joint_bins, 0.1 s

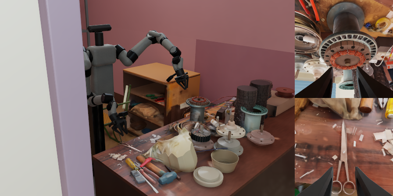R joints 24 -1 -4 -134 -27 64 -24, 474 -184 80, 72 6 -69, 10 -100 1, 31. L joints 31 137 49 -108 -11 -34 -45, 520 319 272, 37 16 -91, -37 93 2, 33. Camera 1700 -1135 871, -69 64 -34, 68 73 0

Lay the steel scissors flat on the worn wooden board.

128 126 128 128 126 127 127 91 128 128 128 128 128 128 128 95
